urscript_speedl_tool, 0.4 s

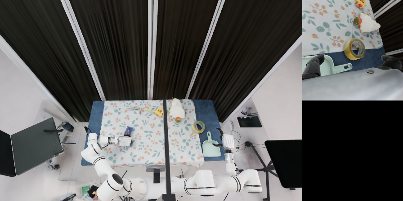R 488 1165 438, -53 63 58, 21 -56 80, 106, tips -5 66 143, -9 160 139, -19 85 83, -35 87 75, -51 85 66. L -199 1343 477, -9 89 44, 96 19 -19, 84, tips 3 74 139, 14 146 144, 24 79 93, 38 81 81, 52 81 67. Camera 1362, 1 84 54, 100 -1 0

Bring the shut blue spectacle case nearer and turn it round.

speedl(in_tool([0.000, 0.000, 0.000, 0.00, 0.00, 0.00]), a=5) # right
rq_move(0) # right
set_thumb([0.000, 0.000, 0.000]) # right
set_index([0.000, 0.000, 0.000]) # right
set_middle([0.000, 0.000, 0.000]) # right
set_ring([0.000, 0.000, 0.000]) # right
set_little([0.000, 0.000, 0.000]) # right
speedl(in_tool([-0.002, 0.000, -0.007, 0.01, 0.01, 0.00]), a=5) # left
rq_move(153) # left
set_thumb([-0.003, 0.033, -0.024]) # left
set_index([0.004, -0.034, 0.000]) # left
set_middle([0.000, 0.000, 0.000]) # left
set_ring([0.000, 0.000, 0.000]) # left
set_little([0.000, 0.000, 0.000]) # left
